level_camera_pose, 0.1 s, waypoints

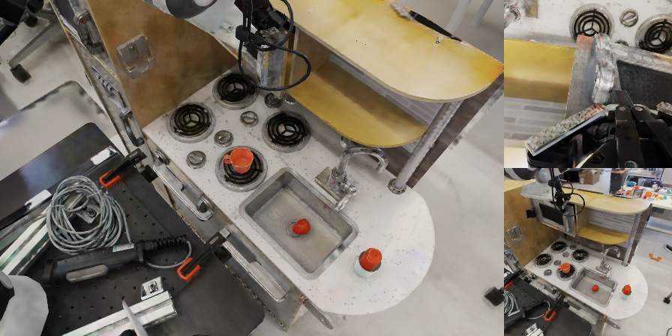R 17 511 577, 21 94 27, -80 1 60, 0. Camera 897, 0 87 50, 100 0 0
R504628394521594527420501560000

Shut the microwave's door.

R508627401521593530419500558000
